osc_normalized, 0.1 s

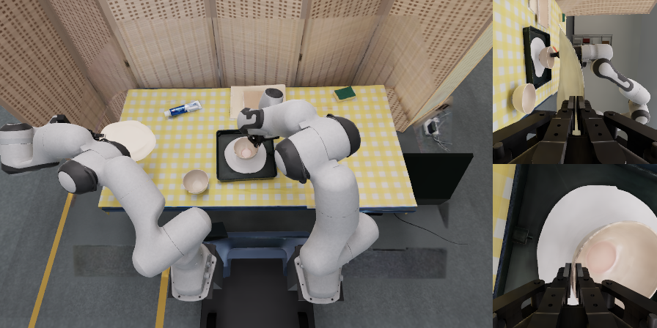R 517 -6 74, -9 18 -98, -33 92 20, 5. L 417 614 281, 11 -98 -14, 2 -14 99, 3. Camera -198 3 1233, 46 3 -89, 2 -100 -2

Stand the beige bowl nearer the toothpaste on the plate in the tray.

[0.001, 0.001, -0.002, 0.000, 0.000, 0.000, 1.00, 0.000, 0.000, 0.000, 0.000, 0.000, 0.000, 1.00]
